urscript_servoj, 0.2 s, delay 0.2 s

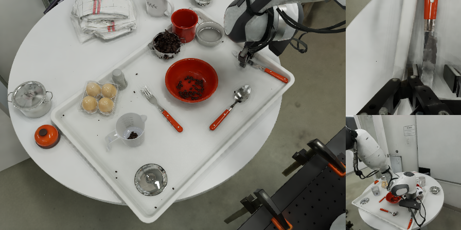R joints -17 52 -8 -106 17 158 -50, 544 -261 18, 0 0 -100, -23 97 0, 37. Camera 223 331 828, 35 -29 -89, -64 -77 0
servoj([-0.2947, 0.9135, -0.1376, -1.8569, 0.2904, 2.7565, -0.8730])
rq_move(143)

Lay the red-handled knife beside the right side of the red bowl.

servoj([-0.2972, 0.9158, -0.1356, -1.8543, 0.2905, 2.7570, -0.8726])
rq_move(255)
